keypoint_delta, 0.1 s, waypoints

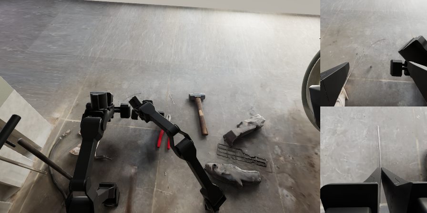R -62 923 571, 9 88 47, 99 -3 -13, 0. L -220 685 483, 3 62 78, 100 1 -4, 85. Camera 973, 0 82 57, 100 0 0

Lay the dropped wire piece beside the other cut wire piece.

R496497497502498501493499502 L500500500
